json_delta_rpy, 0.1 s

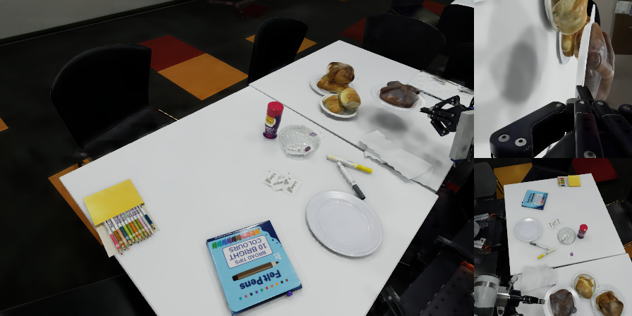R 475 -443 117, 94 -13 -32, 31 -5 95, 2. Camera 237 518 618, 54 -45 -71, -58 -81 7

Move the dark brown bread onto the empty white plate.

{"arm": {"grip": 0.00}}
